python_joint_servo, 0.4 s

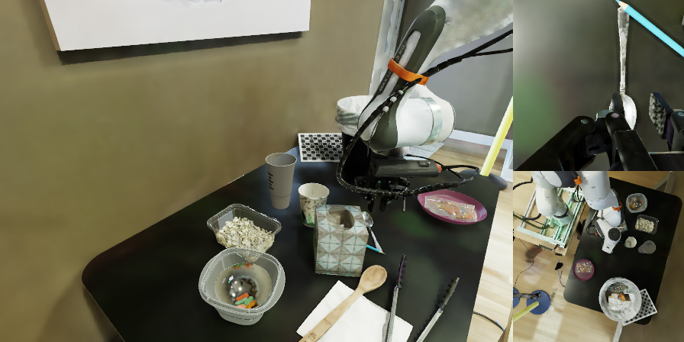R joints 22 20 -27 -147 33 163 12, 423 -83 94, -1 1 -100, 74 67 0, 29. Camera 186 594 553, 64 -61 -46, -70 -72 -3
arm.servo_j([0.388, 0.348, -0.476, -2.572, 0.570, 2.847, 0.217])
arm.gripper.move(0.029)

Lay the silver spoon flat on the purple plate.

arm.servo_j([0.180, 0.561, -0.232, -2.468, 0.770, 2.977, 0.037])
arm.gripper.move(0.030)
